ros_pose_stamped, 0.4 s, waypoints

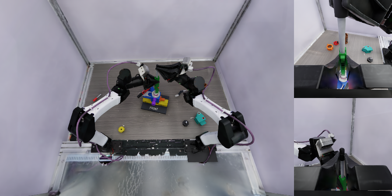R 317 -38 410, 36 80 48, 91 -42 2, 14. L 321 -29 297, 28 -96 -1, -96 -28 -1, 16. Camera -164 11 956, 49 2 -87, -1 -100 -3
right_pose: {position: {x: 0.3166, y: -0.0376, z: 0.4098}, orientation: {x: -0.428, y: -0.281, z: -0.726, w: 0.459}}
right_gripper: {position: 0.0142}
left_pose: {position: {x: 0.3213, y: -0.0292, z: 0.2975}, orientation: {x: 0.567, y: -0.426, z: 0.566, w: 0.420}}
left_gripper: {position: 0.0160}

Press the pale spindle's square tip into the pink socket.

right_pose: {position: {x: 0.3174, y: -0.0342, z: 0.4029}, orientation: {x: -0.434, y: -0.292, z: -0.719, w: 0.457}}
right_gripper: {position: 0.0000}
left_pose: {position: {x: 0.3242, y: -0.0273, z: 0.3014}, orientation: {x: 0.571, y: -0.419, z: 0.568, w: 0.419}}
left_gripper: {position: 0.0000}
